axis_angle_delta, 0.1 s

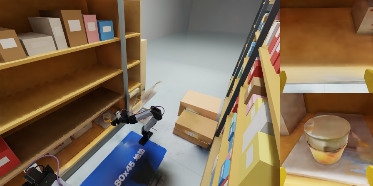R 327 -267 88, 96 13 -25, 14 -99 1, 93. L 276 452 178, 84 2 -55, 3 -100 0, 93. Camera -503 427 1073, 49 -69 -53, -82 -58 0

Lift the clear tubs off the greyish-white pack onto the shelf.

right position: 0.1 0.0 -0.2; rotation: -0.29 0.83 0.47 0.3
